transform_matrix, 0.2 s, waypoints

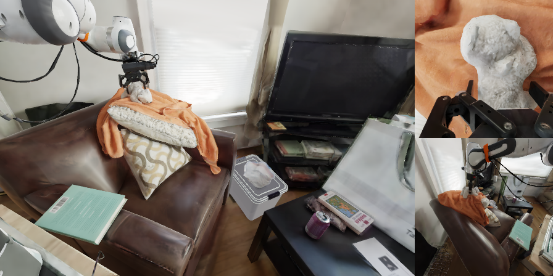R 758 294 460, 12 6 -99, -83 55 -7, 89. Camera 36 -416 752, 80 30 -52, 38 -92 5
matrix: -0.542 -0.832 0.115 0.758 -0.833 0.550 0.057 0.294 -0.111 -0.065 -0.992 0.460; gripper: 0.089

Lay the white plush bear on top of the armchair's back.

matrix: -0.536 -0.833 0.137 0.761 -0.836 0.546 0.054 0.294 -0.120 -0.085 -0.989 0.450
